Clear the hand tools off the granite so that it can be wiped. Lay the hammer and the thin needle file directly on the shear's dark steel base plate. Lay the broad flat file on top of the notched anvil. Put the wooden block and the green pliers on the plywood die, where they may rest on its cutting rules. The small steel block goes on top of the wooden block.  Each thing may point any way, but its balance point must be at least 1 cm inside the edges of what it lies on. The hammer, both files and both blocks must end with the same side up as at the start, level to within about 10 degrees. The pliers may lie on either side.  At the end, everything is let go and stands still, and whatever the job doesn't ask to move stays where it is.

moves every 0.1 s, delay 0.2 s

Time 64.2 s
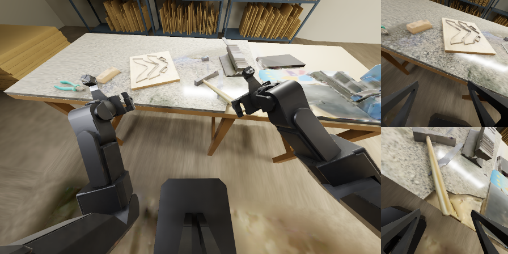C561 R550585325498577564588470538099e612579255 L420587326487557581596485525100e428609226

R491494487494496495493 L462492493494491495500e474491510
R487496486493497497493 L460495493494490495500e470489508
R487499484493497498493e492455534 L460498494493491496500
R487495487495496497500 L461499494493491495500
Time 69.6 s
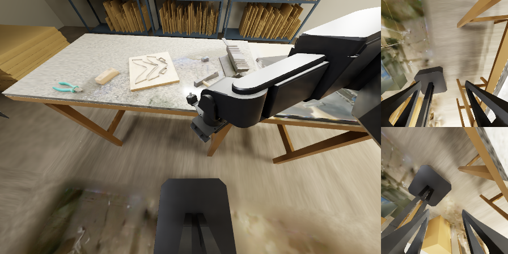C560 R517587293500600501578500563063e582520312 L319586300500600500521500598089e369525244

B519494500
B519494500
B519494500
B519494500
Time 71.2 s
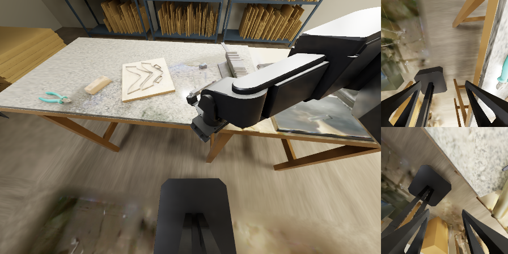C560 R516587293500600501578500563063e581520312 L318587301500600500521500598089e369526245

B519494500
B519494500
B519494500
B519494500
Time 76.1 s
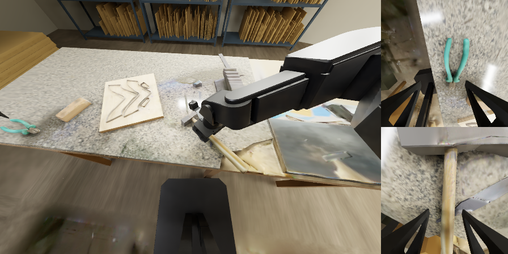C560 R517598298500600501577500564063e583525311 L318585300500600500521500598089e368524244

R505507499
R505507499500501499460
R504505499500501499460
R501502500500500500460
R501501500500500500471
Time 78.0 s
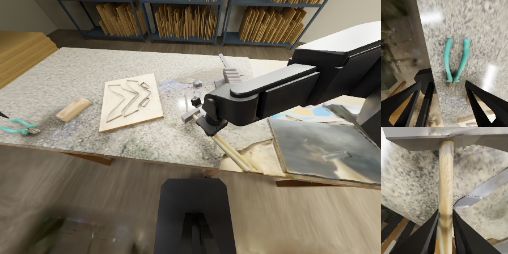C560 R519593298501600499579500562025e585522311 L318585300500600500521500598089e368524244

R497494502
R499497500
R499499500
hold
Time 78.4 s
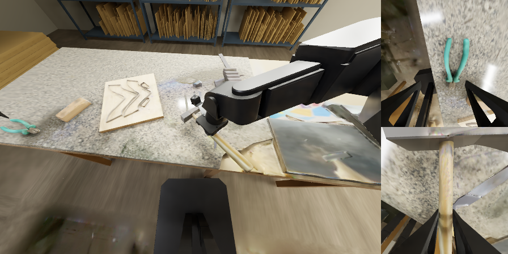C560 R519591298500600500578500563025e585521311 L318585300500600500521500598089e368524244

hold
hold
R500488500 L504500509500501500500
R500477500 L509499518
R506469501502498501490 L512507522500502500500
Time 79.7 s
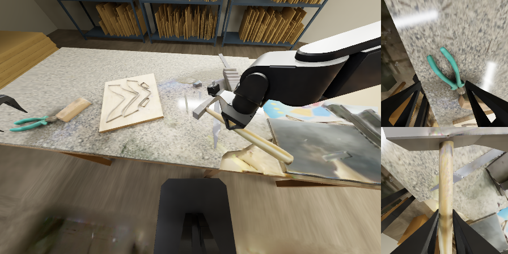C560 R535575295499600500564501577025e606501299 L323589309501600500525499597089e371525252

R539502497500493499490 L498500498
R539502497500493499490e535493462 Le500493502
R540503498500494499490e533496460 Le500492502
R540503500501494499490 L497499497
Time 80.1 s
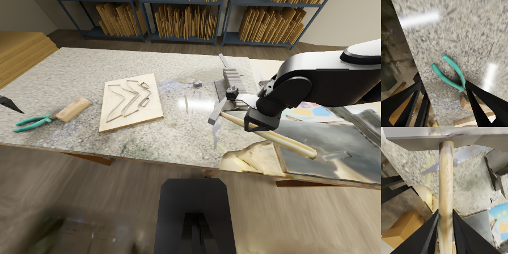C560 R549575293499600499551501586025e621499286 L322588308501600500524499597089e370524251

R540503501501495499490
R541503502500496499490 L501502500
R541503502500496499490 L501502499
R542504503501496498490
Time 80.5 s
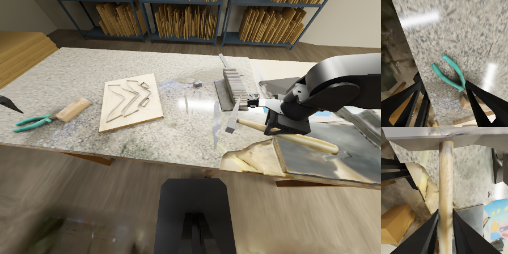C560 R562575290498600499537501593025e633498270 L322588308500600500524500597089e370523252

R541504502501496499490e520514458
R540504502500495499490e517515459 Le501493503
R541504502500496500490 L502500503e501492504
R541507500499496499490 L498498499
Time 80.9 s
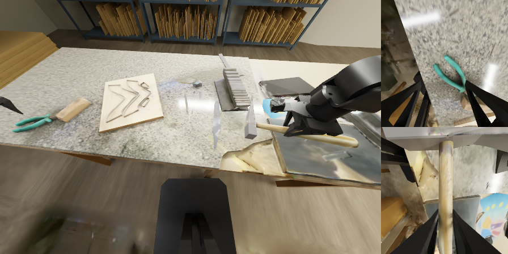C560 R576574289499600500523500597025e641500254 L322588308501600500523500597089e370522252

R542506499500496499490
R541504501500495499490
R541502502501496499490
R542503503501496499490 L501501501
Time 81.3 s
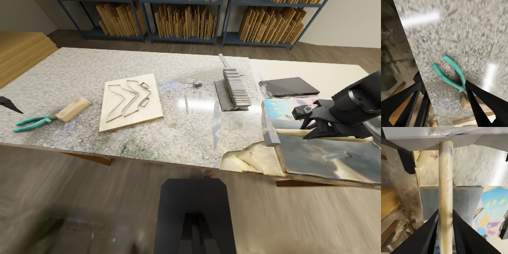C560 R590576287499600499508502600025e646504241 L321588308500600500523500597089e370521252

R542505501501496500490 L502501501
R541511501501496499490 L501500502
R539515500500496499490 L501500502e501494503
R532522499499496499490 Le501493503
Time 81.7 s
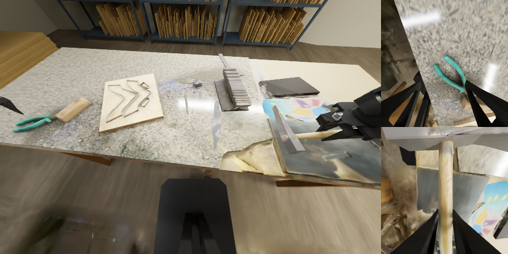C560 R604577286499600500495500600025e647506232 L321588307500600499523501597089e370521252

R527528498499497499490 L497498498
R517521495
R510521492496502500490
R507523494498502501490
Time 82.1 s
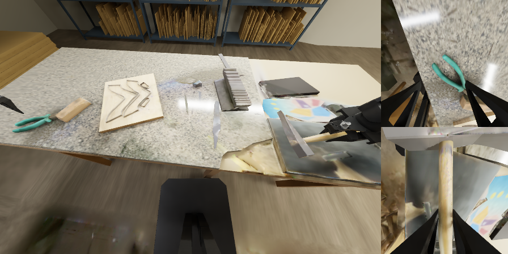C560 R615584288500600503485497599025e647506230 L322588308500600500523500597089e371519253

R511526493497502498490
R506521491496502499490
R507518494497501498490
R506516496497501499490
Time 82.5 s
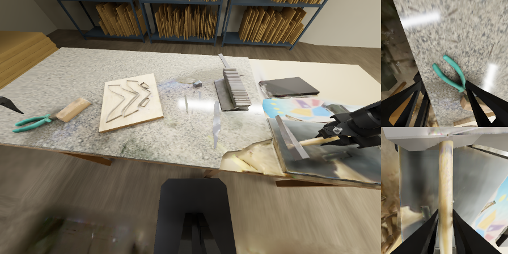C560 R616590287499600502486498599025e647507231 L322588308500600499523501597089e371519253

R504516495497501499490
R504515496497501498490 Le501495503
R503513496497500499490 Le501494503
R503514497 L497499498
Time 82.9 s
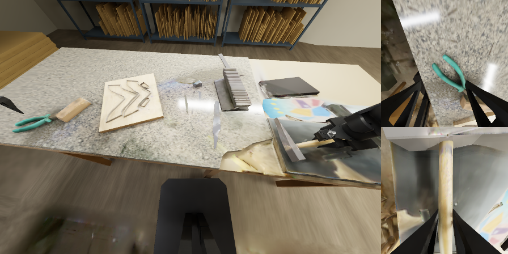C560 R617593287499600502487498599025e647507232 L322588308501600500523499597089e371519253

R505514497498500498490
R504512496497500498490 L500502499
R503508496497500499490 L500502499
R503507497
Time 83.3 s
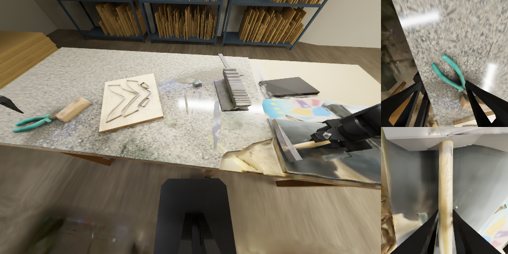C560 R617596287499600502487498599025e647507233 L322588308500600500523500597089e371517254

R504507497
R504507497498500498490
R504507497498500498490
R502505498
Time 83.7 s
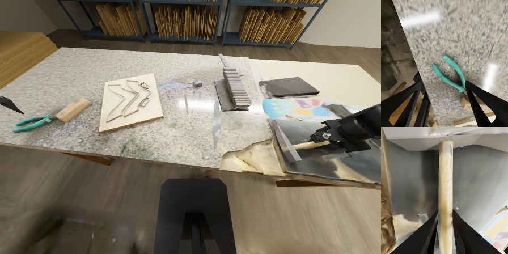C560 R616596286498600502487498599025e647507233 L322588308500600499523501597089e371517254

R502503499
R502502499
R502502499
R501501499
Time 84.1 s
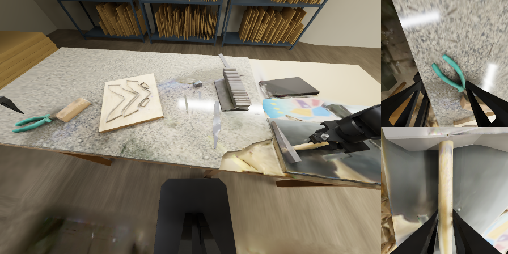C560 R617598286499600501487499599025e647507234 L322588308500600500523500597089e371517254

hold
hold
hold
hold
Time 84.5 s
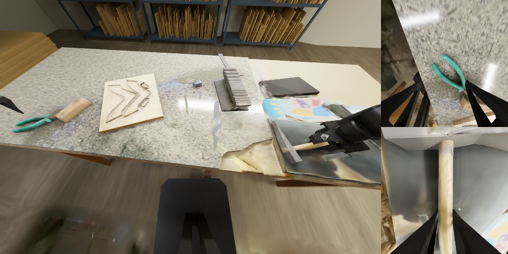C560 R617598286499600500487499599025e647507234 L322588308500600500523500597089e371517254

R500501499499500500529 L505501503500493500500
R500501499499500500529 L509501506500485500500
R500501500500500500525 L515502513500485499500
R499500500500500500507 L519502519501486499500
R499489499 L521503523502486499500
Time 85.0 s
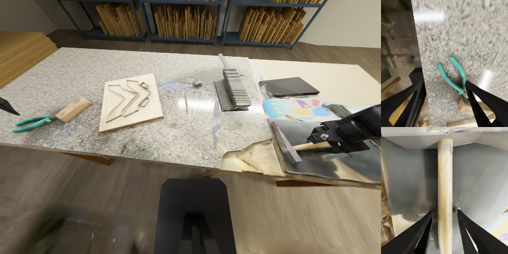C560 R617598286500600501487500599049e647507234 L321588305499600498506502600089e371517255

R499478499 L518502520502485499500
R500470504 L516502517502484499500
R500468506504501501500 L516502517502484499500
R502482502503502501500 L515504516502484498500
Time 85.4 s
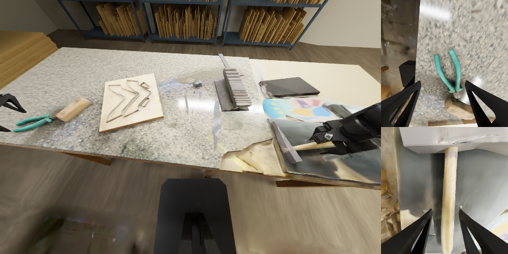C560 R617593285501600497486503599052e647507234 L327589310499600498482502598089e373519259

R502493501502502501500 L515507516502484498500
R502498499 L512514513501489499500
R502498500 L511519510501494498500
R502498500 L509519505500496498500
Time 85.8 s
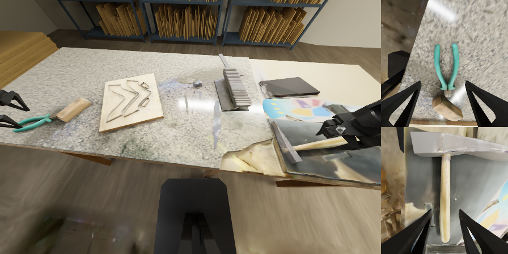C560 R617588286500600498486502599052e647507231 L330589314498600499460500592089e375521264

R502498500 L507520500
R502498500 L506518500
L506517500
L507517501
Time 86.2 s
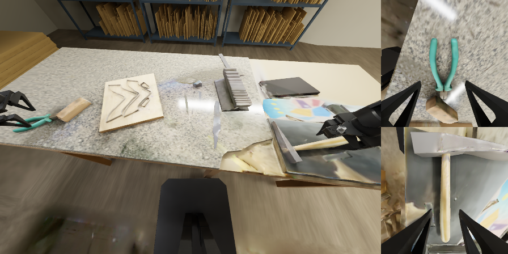C560 R617587286500600499486501599052e647507231 L331593316498600501455499589089e377523266

L507517501
L507518501
L506516501
L507513500
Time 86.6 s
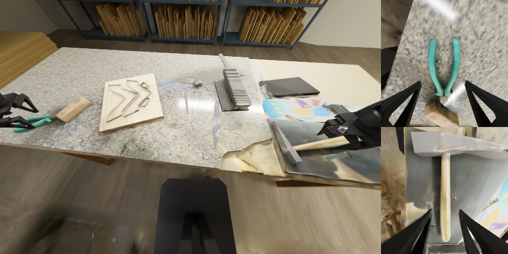C560 R617587286500600499487501599052e647507230 L331596316498600501455499589089e377525267

L506510499
L506509500
L506508501
L506508501
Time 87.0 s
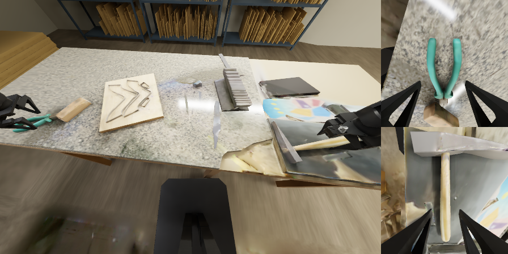C560 R617587286500600499487501599052e647507230 L331597316499600501455499589089e378526268

L505507501
L504504501
L501502500
hold
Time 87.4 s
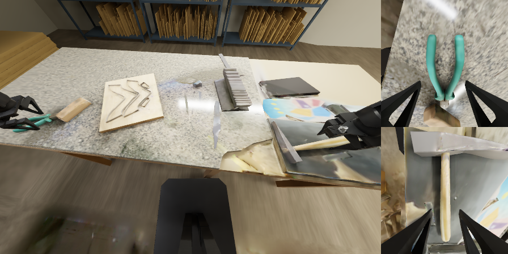C560 R617587286500600499487501599052e647507230 L332599316499600500455500589089e378526268

hold
L500501500500501500460
L500501500500501500460
L500501500500500500460
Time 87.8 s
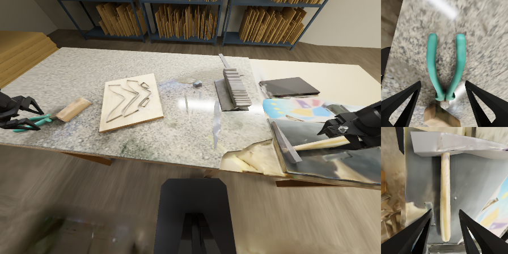C560 R617587286500600499487501599052e647507230 L333599316500600500455500589082e378527268

L500500499500500500460
L500500500500500500460
L500500500500500500460
L500500500500500500460
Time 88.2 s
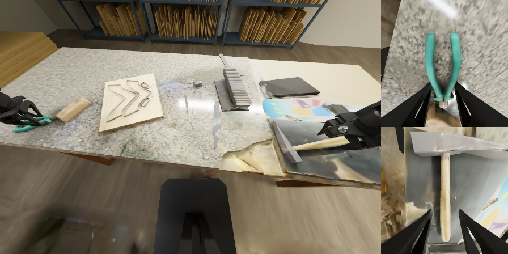C560 R617587286500600499487501599052e647507230 L333599316500600500456500590045e378527268

L500493500
L499486499
L499476502
L495469500
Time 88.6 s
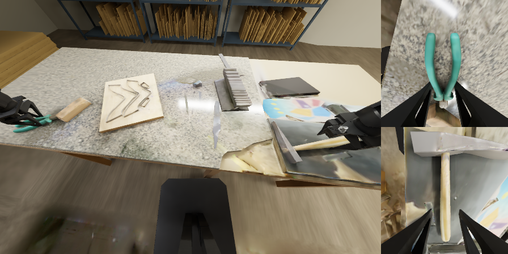C560 R617587286500600499487501599052e647507230 L334599316502600500455501589045e378526268

L492472503502501502490
L493483503502501502490
L496492501
L497492502
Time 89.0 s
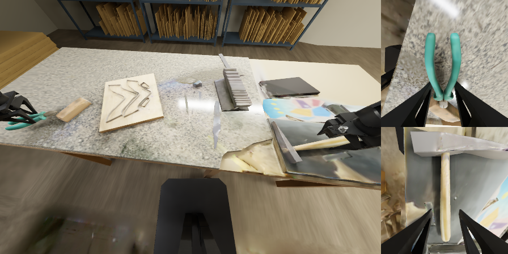C560 R617587286500600499487501599052e647507230 L334593315502600498456502590045e377523267

L497492502
L497492502
L496493502
L496495500
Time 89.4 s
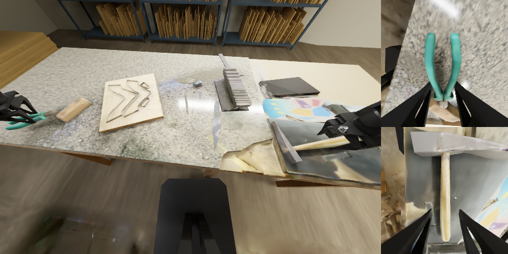C560 R617587286500600499487501599052e647507230 L334593316502600498456502590045e377523267

L498498499
L498499499
hold
hold
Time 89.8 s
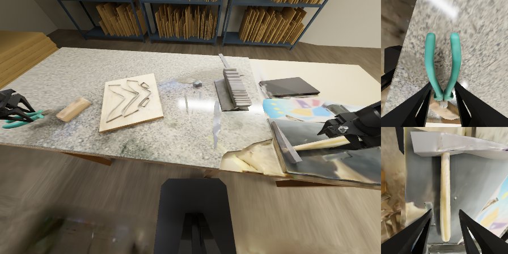C560 R617587286500600499487501599052e647507230 L334591316501600499456501590045e377522267

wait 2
R498489501 L506494503500503500490
R495478502 L512488507500507500490
R487478510502504499500 L520488515501515501490
R478484513502509500500 L527493519501520501490
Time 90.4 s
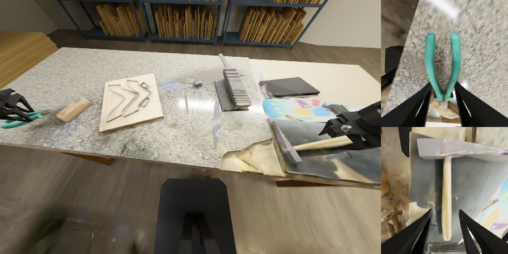C560 R616584285499600498487502599052e647507230 L334590316501600499457502590045e376522266

R471492513500508499500 L533498520500522500490
R464496514499505499500 L532499519500522500490
R460499513499504499500 L530499519500522500490
R461501511499505499500 L529498518500521500490
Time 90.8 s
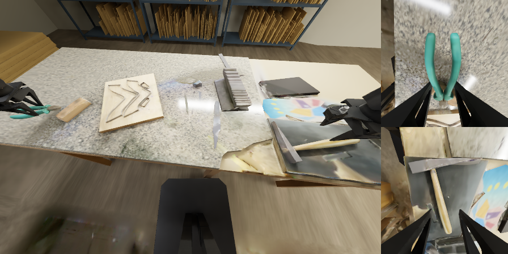C560 R610577291499600501506499600052e647506232 L344587322501600499480501598045e375520264

R461503509498505500500 L529500517500521500490
R460504508497505500500 L531500517500521500490
R461505507497505499500 L533500518500521500490
R461507506497505499500 L534500520501521500490
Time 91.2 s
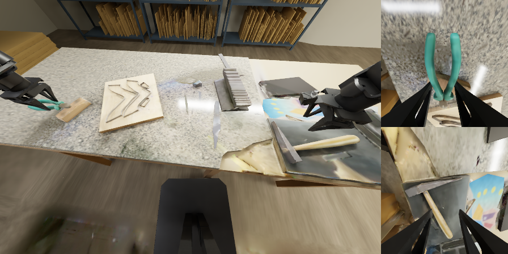C560 R597575299499600503522497598052e645503243 L353587329500600499509501600045e376518265

R460507505497505500500 L534501520500521499490
R461507505497505500500 L537501521500522499490
R461506506497505499500 L538501522500522499490
R460506506497506499500 L538501521500522499490
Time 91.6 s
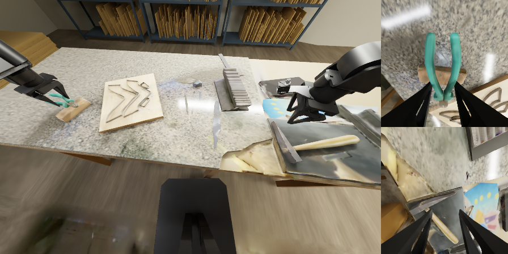C560 R584575305499600503537498593052e640501256 L362587334500600499535501594045e376517267

R459505507498505500500 L536501521500521500490
R460505506498505500500 L537500520500522499490
R461506506498506500500 L537500521500522499490
R460506506498506500500 L536500520500521499490
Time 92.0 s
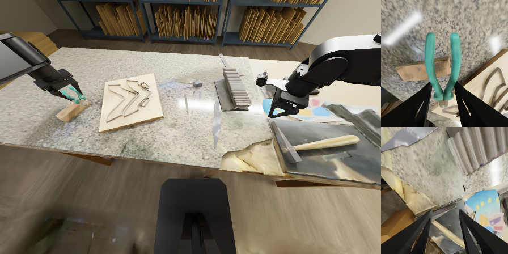C560 R571575311500600502552498585052e633499270 L373587341500600499560501580045e379517271

R460506506498506500500 L537500520500521499490
R460506507498506500500 L537500520501521500490e513493518
R460506508498506500500e464497536 L537500520501520499490e514493518
R462506511499507500500e463496534 L538500518499521499490
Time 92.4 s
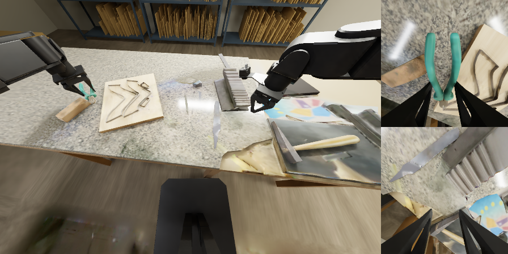C560 R558575316500600502565499576052e624499283 L384587348499600500580501559045e382516276

R465505512500508498496 L537503518499521499490
R465503513500509499500 L533503519500520499490
R462503513499508500500 L529505519500518500490
R461505512499508500500 L526508519500517500490
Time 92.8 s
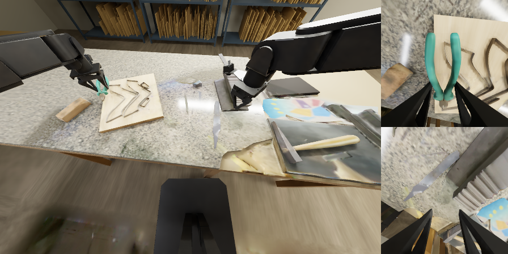C560 R545576320500600501576499565050e611498295 L397588354500600499595500532045e387515282

R461508511499509500500 L520513514500510500490
R461508510498508500500 L513517509e514503514
R461507511499508500500 L505518502e509502509
R462507512499510500500 L502515499
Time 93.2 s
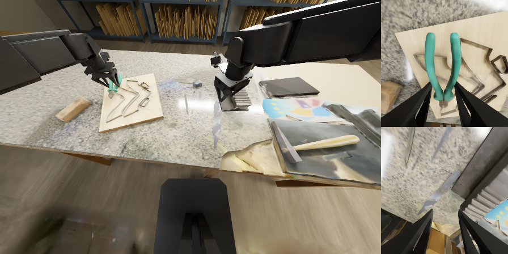C560 R532575327500600502585499552048e598499303 L406590361500600501599500512045e392516287

R461507511498509500500 L503505503
R461507511499509500500 L505504502
R461507511499510501500 L507504501
R461508510498509501500 L507504501
